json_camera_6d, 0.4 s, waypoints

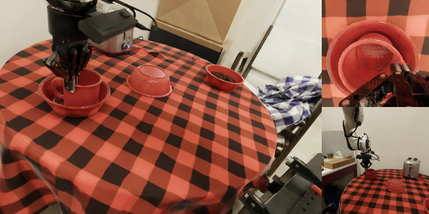R -198 -46 456, -23 79 57, -31 50 -81, 5. Camera 349, 24 -80 -55
{"arm": {"position": [-0.198, -0.046, 0.456], "rotation": [0.923, 0.362, -0.128, -0.307, 0.496, -0.812], "gripper": 0.005}}

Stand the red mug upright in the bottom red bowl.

{"arm": {"position": [-0.208, -0.044, 0.463], "rotation": [0.916, 0.381, -0.129, -0.321, 0.499, -0.805], "gripper": 0.000}}
